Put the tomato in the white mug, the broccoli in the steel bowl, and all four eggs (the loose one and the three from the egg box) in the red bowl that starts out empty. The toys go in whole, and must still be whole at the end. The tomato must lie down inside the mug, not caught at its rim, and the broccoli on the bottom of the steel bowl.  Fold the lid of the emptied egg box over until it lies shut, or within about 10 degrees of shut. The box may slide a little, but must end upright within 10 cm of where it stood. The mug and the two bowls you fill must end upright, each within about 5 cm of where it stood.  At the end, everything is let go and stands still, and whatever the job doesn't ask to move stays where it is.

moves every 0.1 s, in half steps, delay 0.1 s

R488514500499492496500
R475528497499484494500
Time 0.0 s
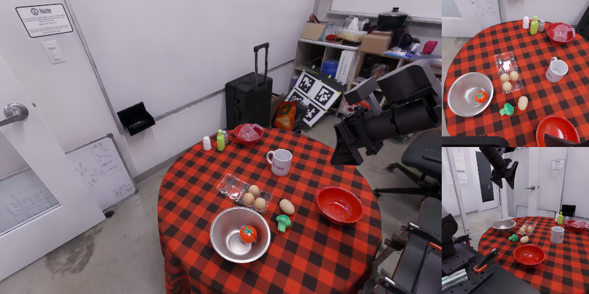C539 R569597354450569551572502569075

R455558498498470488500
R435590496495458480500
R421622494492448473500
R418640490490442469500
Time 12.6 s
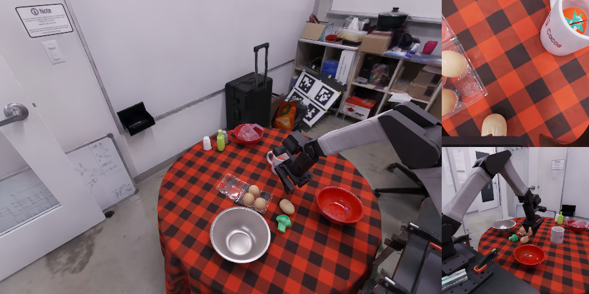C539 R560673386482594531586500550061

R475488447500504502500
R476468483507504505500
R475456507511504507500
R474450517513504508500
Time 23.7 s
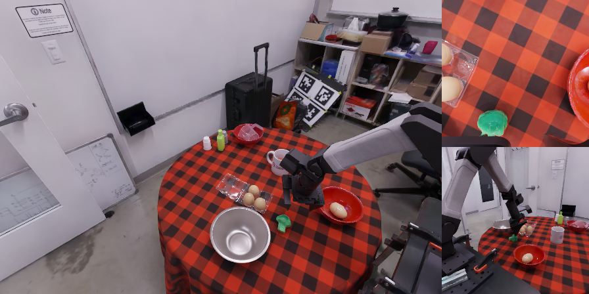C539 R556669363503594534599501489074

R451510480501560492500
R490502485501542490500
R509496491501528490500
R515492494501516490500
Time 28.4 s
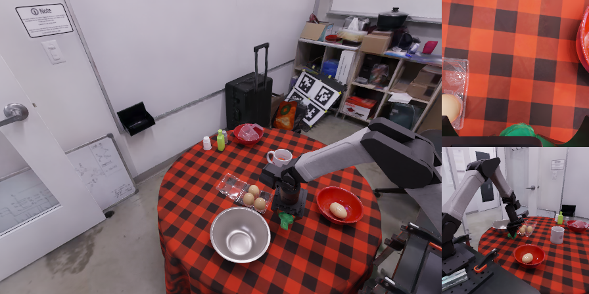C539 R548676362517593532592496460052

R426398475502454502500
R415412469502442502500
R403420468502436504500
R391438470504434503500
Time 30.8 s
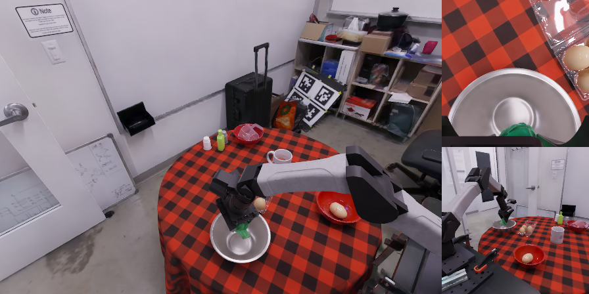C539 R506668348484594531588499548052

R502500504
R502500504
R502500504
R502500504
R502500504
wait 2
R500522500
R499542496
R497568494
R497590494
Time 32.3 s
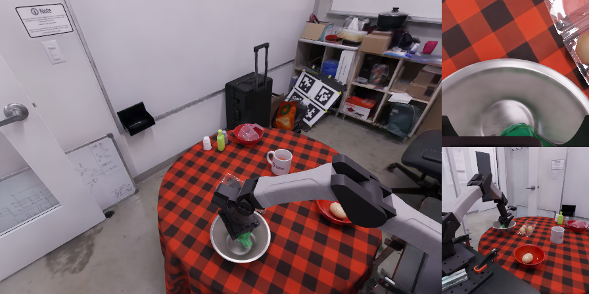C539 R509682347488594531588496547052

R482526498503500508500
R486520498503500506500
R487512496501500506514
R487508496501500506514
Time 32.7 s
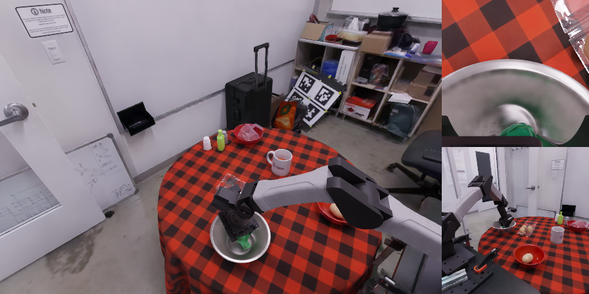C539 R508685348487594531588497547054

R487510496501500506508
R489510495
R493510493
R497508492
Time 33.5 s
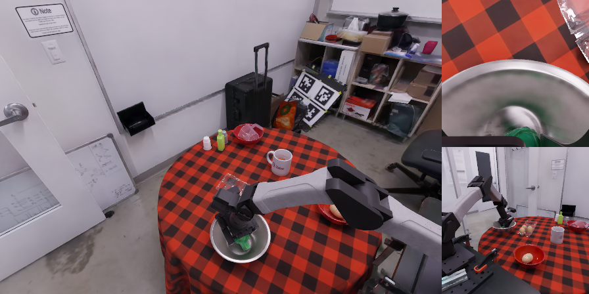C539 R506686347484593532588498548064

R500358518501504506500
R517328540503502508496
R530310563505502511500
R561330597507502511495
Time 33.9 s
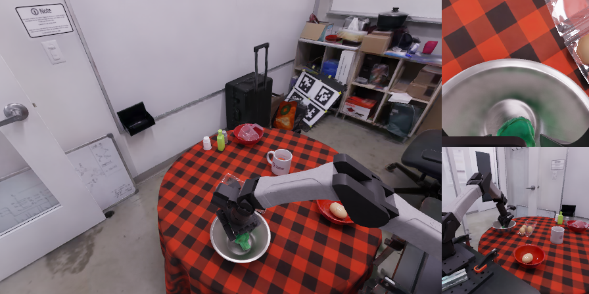C539 R508677348485594532588498548060

R594366621507500507500
R615438624504498501495
R612490617
R576504587502492504500
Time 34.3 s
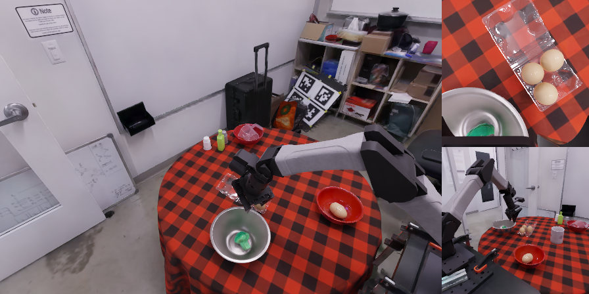C539 R523665365486593535590497544054

R539490566505490509500
R496462545510488515500
R479456527508488515500
R480454517506492513500
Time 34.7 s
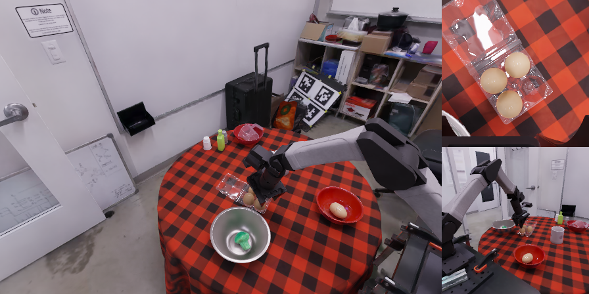C539 R533670374488593534590495544053

R486454514505494511500
R487454512505496509500
R489454511503496510500
R489454511503496510500
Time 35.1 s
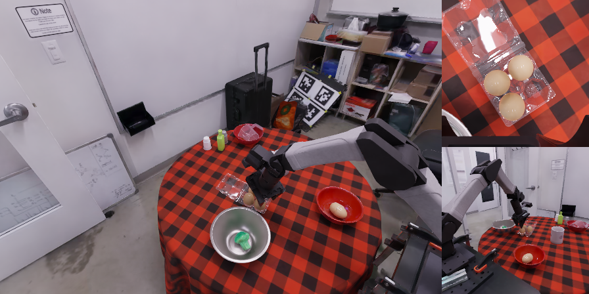C539 R532670374486593534589496546053

R489458509503498508500
R493468509503500506500
R499486506
R504500501
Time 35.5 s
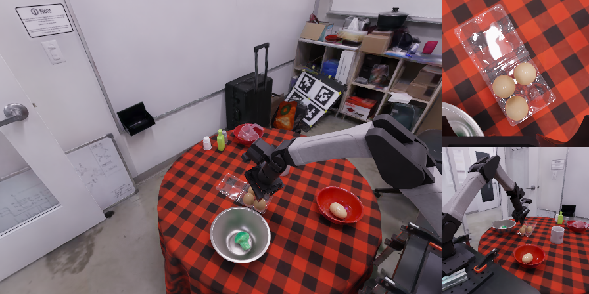C539 R530664375481591536588499548053

R504506501
R504506501
R504506501
R504504501
R504506499
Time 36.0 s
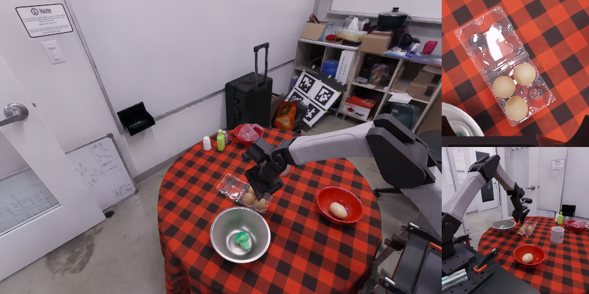C539 R530664375481591536588499547053

R502504500
R502504498
R502504498
R502504498
R502504498
R500504498
R500504498
R500504500
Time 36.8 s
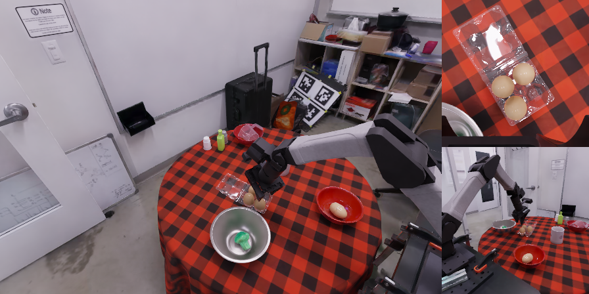C539 R531664375482592536588499547053

R500506500
R500506498
R497524506
R494544513
R490562517
R492576519
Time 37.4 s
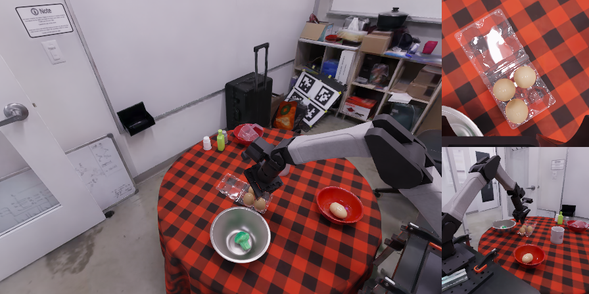C539 R529665376481591536588500547053

R494572517
R490560519
R485546522504498503500
R481540525507498505500
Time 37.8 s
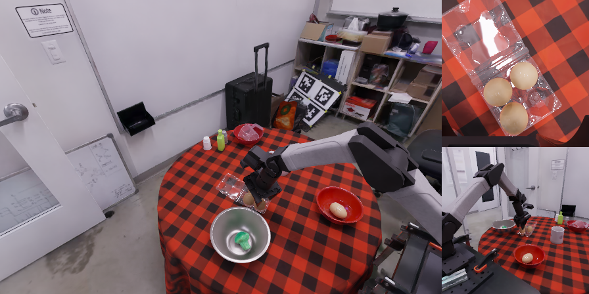C539 R530675377485593534589498546053

R482532520507498505500
R490526515505498505500
R493520511504498503495
R493516511504498503495
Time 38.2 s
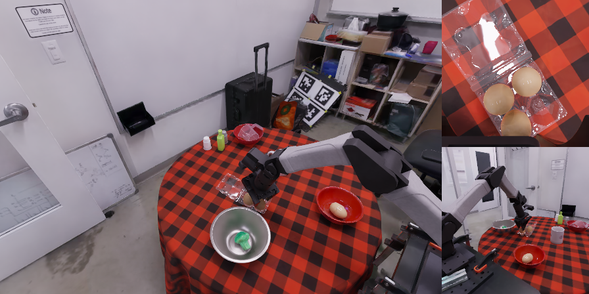C539 R529677379483592535588498547052

R495518511502498502495
R495518509502498502495
R497516506502498502495
R499512504502498502495
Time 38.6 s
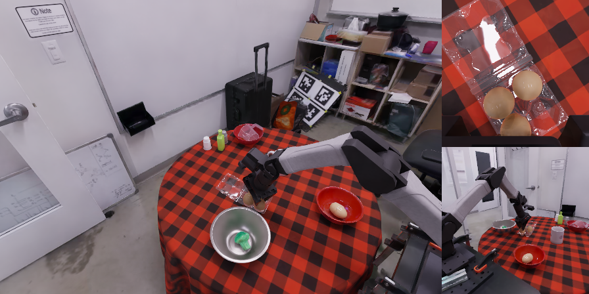C539 R528678380482592536588499547040

R500510500500500500495
R504508498500500498495
R504508498498500498495
R504508498498500498495
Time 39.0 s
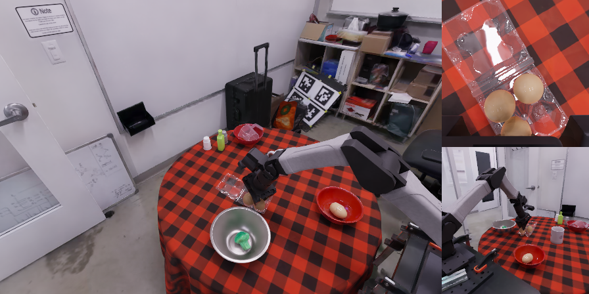C539 R527678380481591536588499548038

R500470500500500502507
R497430504502500504500
R498394502
R498358502
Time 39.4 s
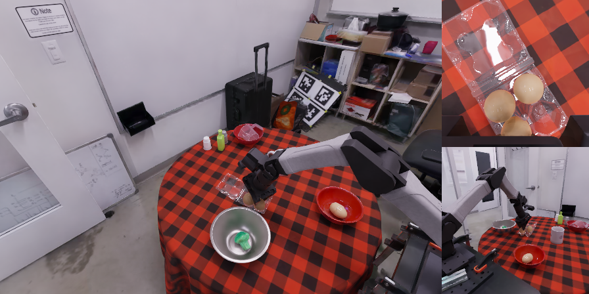C539 R527678380481591536588499548038

R514328500
R525308503505500507500
R574338495505500507500
R625386482
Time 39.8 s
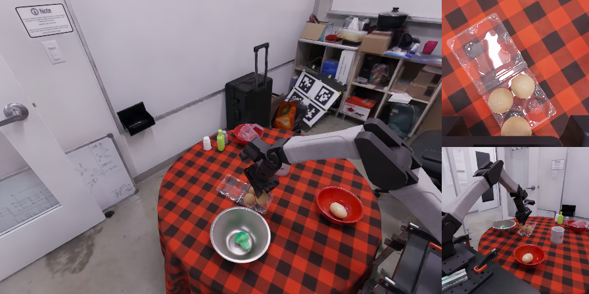C539 R530664381481591536588500547038

R667444468498498498500
R668476474
R653478484504494503500
R638466490509492509500
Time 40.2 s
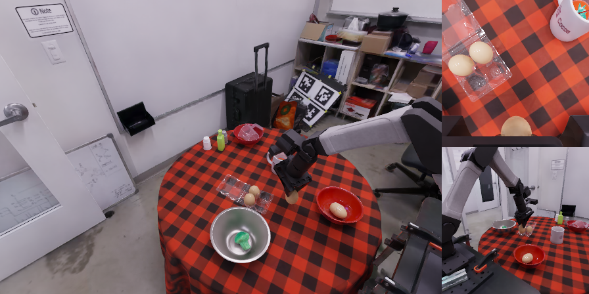C539 R559661374487594530589498545038

R629454500514490512500
R630454504516490512500
R627462502515488510500
R627470496515488508500
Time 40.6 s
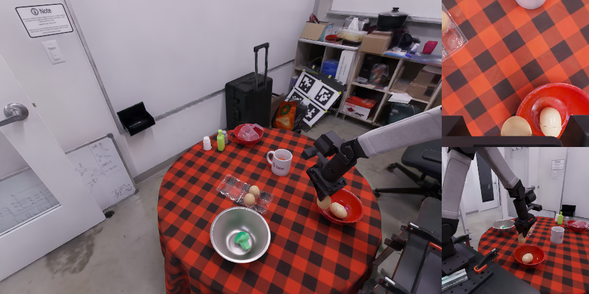C539 R585662370487595528590499544038

R598480491511488507500
R569488491507486505500
R527482503509486505500
R503476506511488505500
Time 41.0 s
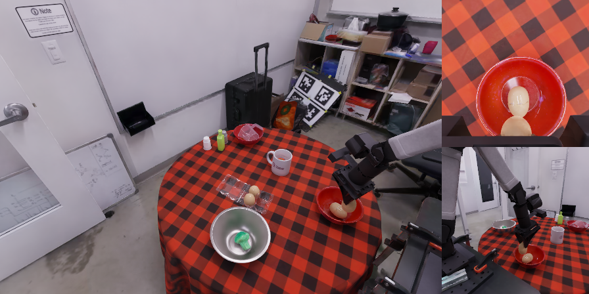C539 R603664368486595527589501545038

R491472505511492505500
R492472503508494503500
R494472501508496503500
R494472501508498503500
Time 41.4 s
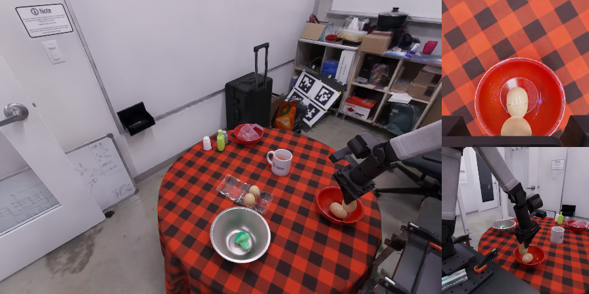C539 R604664368484595528588501548038

R494474501506498503500
R494480503506498503500
R498490500
hold
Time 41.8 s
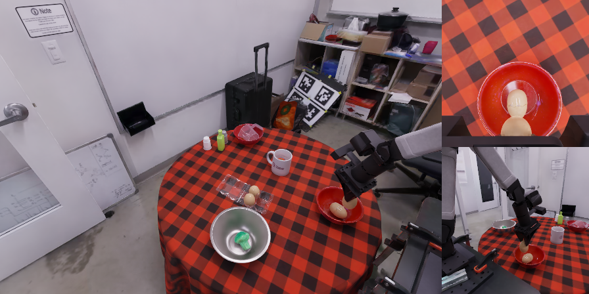C539 R603660369482593531587500549038

R499502496
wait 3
R484512504
R467522508
R447536515
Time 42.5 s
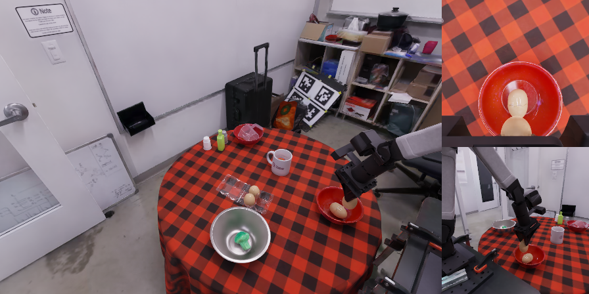C539 R602660369482593531587500550038

R436552522
R443556529
R452550538502508498500
R469542538506510497500
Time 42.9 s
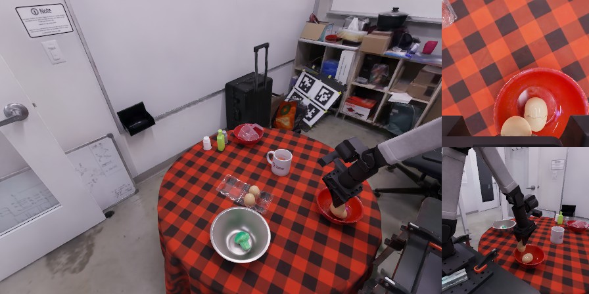C539 R593667368480594527585503553038

R480540535506510497500
R491542525504508498500
R497544523504508498500
R497534521504506498500
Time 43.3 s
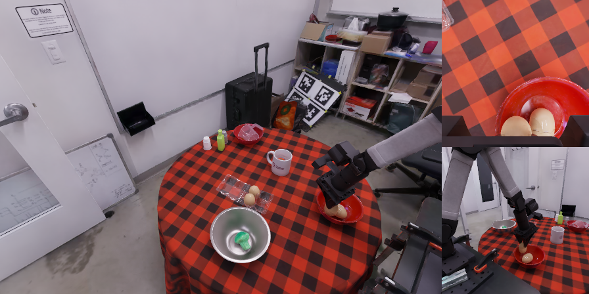C539 R591672370480594528585502552038

R498524518504506498500
R500518516503506496514
R502518512501506496513
R503518510499506496508
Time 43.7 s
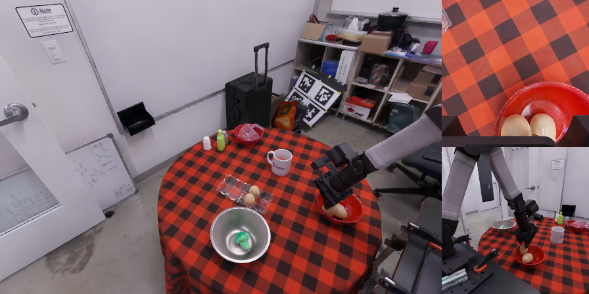C539 R590673371479593530585502552048

R503518508499506496500
R501516508499506496500
R499506510
R497500510
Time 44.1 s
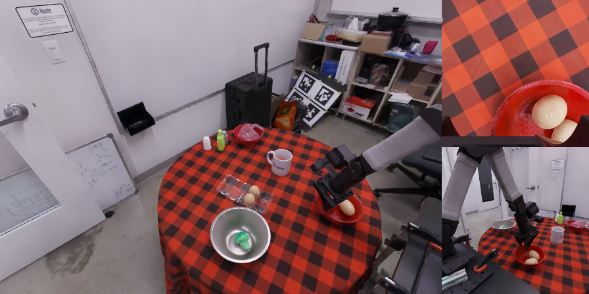C539 R591676371482594529586501550050

R497496506
R495468507502500502500
R495440507504500501500
R486422504502500502500
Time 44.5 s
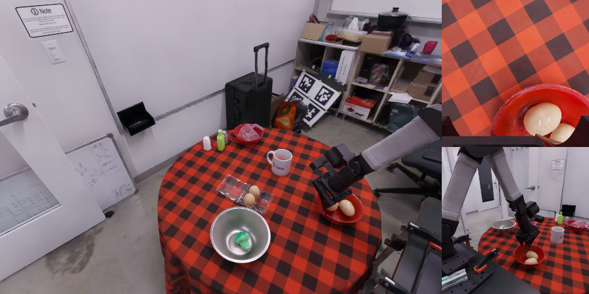C539 R590675373482593531587500549050

R478406499498500500500
R437422510501506504500
R405448514501510506500
R381474513501514508500
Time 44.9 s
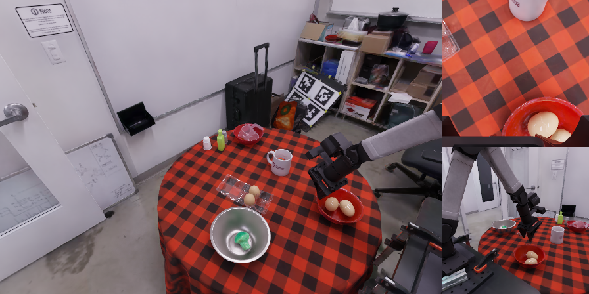C539 R582664378480591535587500549050

R376500512499518508500
R383520513495524505500
R389524514495526505500
R386518523497526504500
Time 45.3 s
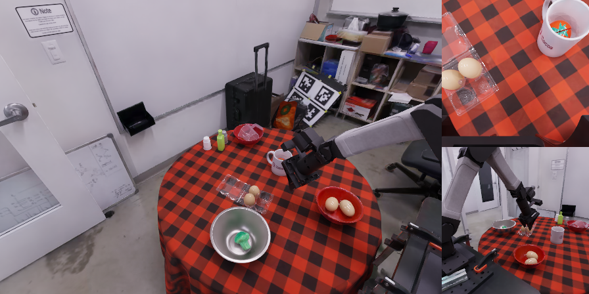C539 R558662384475587542589504545050

R384512525499526506500
R392512524499524504500
R404518518498522502500
R439522508494518497500
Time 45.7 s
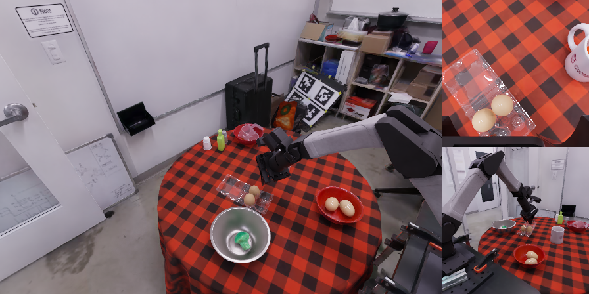C539 R533662391472583549593510537050

R466526500491516493500
R501526490489512489500
R521526487489508489500
R530524482488504487500
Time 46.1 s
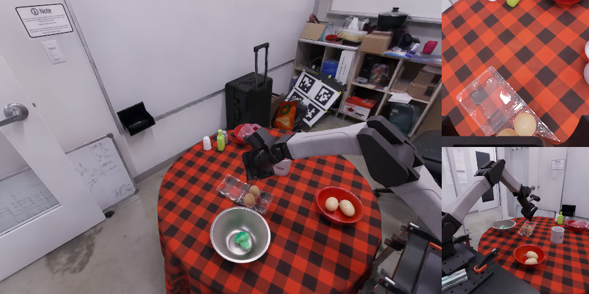C539 R523662394473581552594512531050

R528524482491502489500
R526522485491500489500
R524522485491500491500
R522520485493500491500
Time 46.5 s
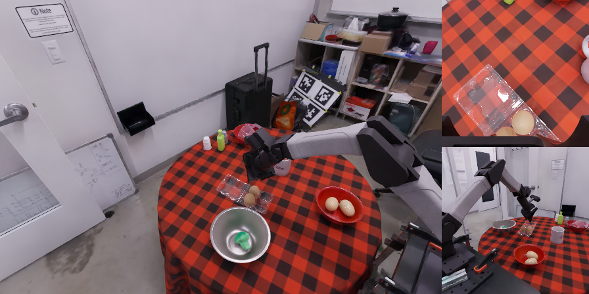C539 R524662394475582551595511530050

R517518488493500493500
R513516490495500495500
R511514495
R506510497
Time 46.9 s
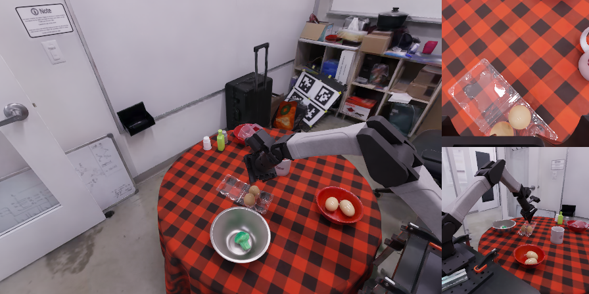C539 R526664392477584549595509529050

R504508498
R502504498
hold
hold
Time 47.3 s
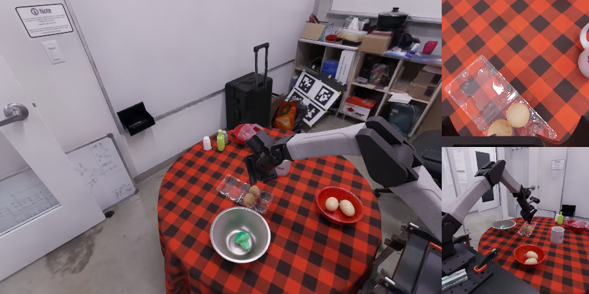C539 R526665392478585548595508529050

R498498502
R498498502
R496498502
R496498502
R498498502
R498496502
R498498502
R498498502
R498498502
R496496502
R497508504500506502500
R495518507500514502500
R493534511500524502500
R492544515502532502500
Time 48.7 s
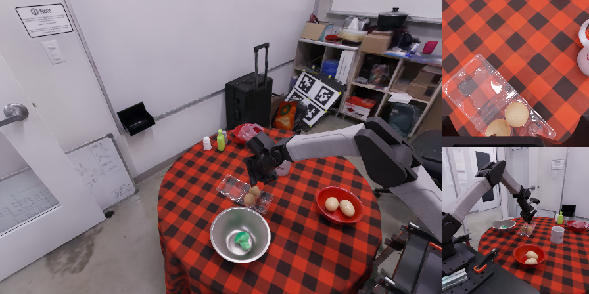C539 R527667391480585548596508527050

R487534522504530503500
R483520522507524505500
R481508527507516507500
R482504531507512507500
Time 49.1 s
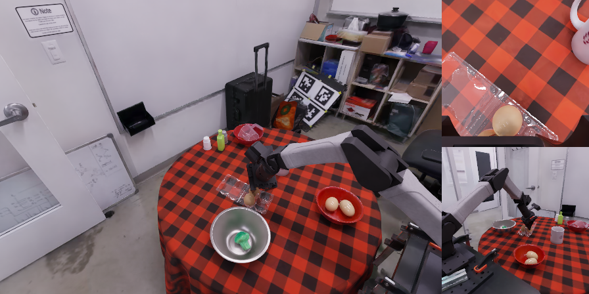C539 R528677393488586550599506514050

R482508531505508505500
R485516528504506503500
R490512519502504504500
R494502513
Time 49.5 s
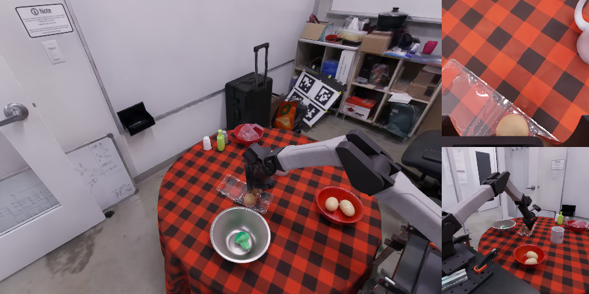C539 R526680395488585551599507512050

R494490513504504503495
R494490513504504503495
R494490513504504503495
R492490513502502504495
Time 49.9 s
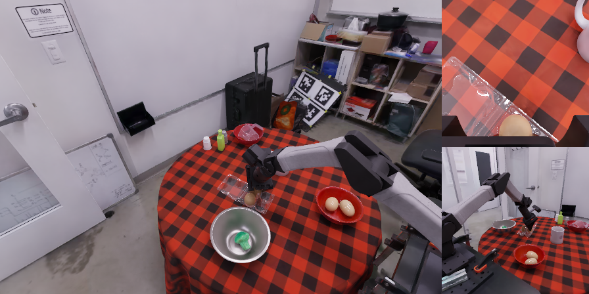C539 R526681395488585551599507512044

R491490511502502504495
R495492509502502502495
R501496504500502500495
R502498502500500500495
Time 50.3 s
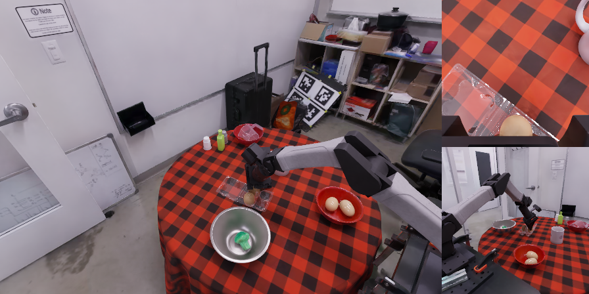C539 R525680396487584552599508511041

R499460504502500502507
R497424506504500503500
R497390506
R497356506
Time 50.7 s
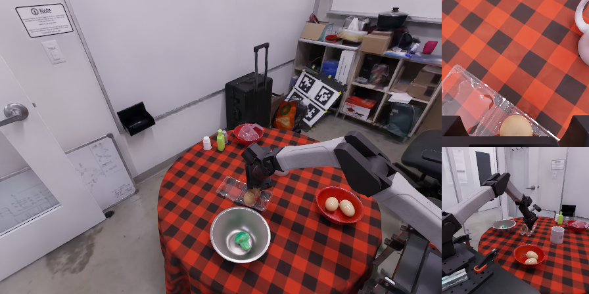C539 R525680396488585552599508511040

R503324506507500507500
R509306507509500509500
R551336489505492505500
R597386469498482498500
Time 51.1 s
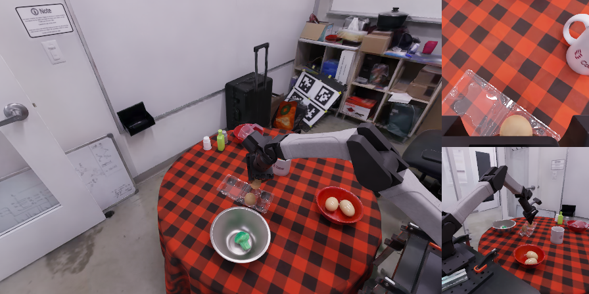C539 R526663396487584553599509511040

R640446448491474491500
R648482447491470491500
R640492448494466497500
R625480454498462502500
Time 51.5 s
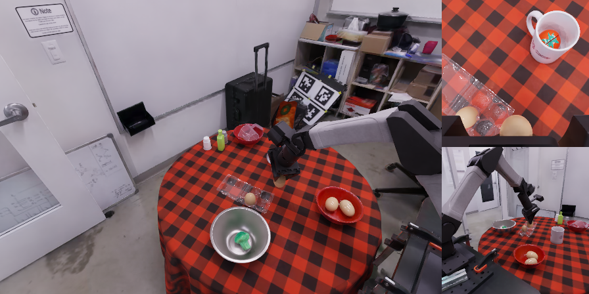C539 R551658388492589545599501515040

R612466459503458506500
R607460466505456509500
R611464468507456507500
R618474463505458505500
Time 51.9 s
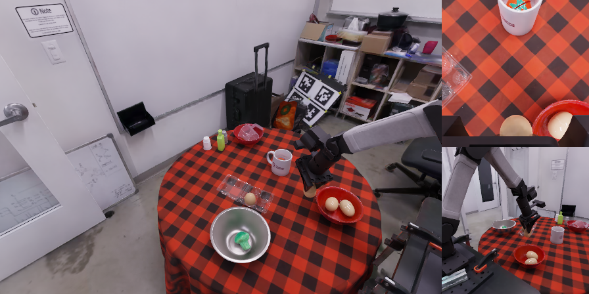C539 R575660379491592537596499527040

R614482459502460504500
R608486460502460502500
R578492466502464504500
R557498471501466504500
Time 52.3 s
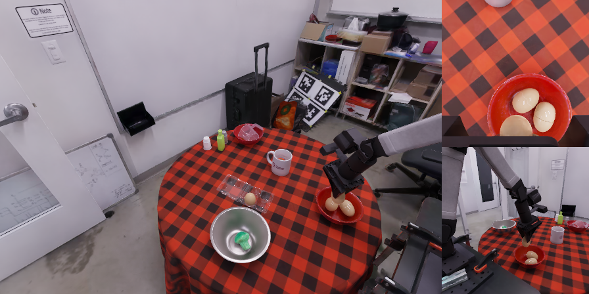C539 R597661372489594531593499538040

R520494483503472506500
R499488492507478507500
R490484497509484507500
R488484498507488507500
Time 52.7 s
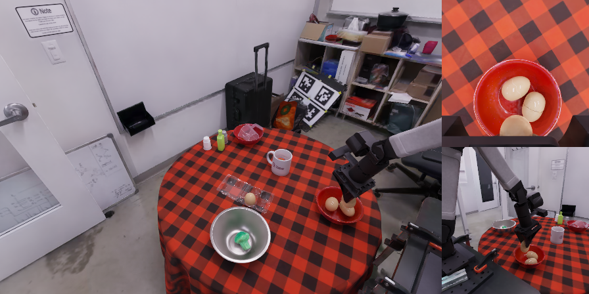C539 R604662369487595528589499545040

R490482497507490507500
R490482497507490507500
R490484497507492505500
R492488499504494503500
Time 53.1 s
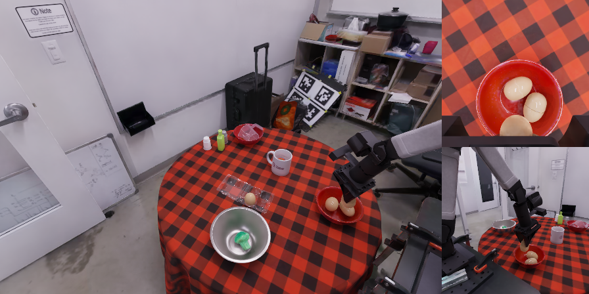C539 R603661369484594529588500548040

R494496501
hold
hold
hold
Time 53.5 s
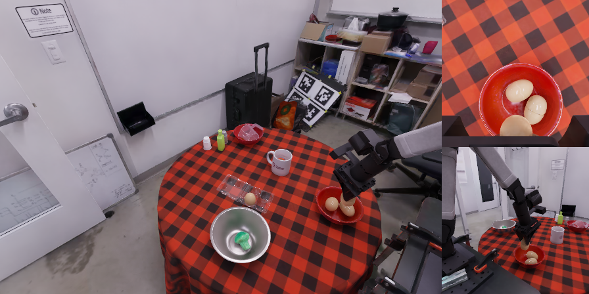C539 R602660369482594530587500550040

hold
R489518495
R479534493
R471552492
R471568492
R481572492496504499500
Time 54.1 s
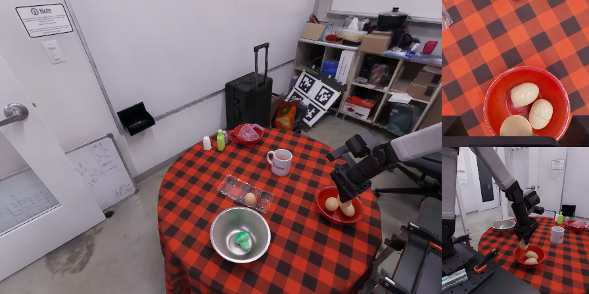C539 R599663369480593532585500552040

R491564495496506499500
R498554500498506498500
R499550504500506498500
R500552500500506498500
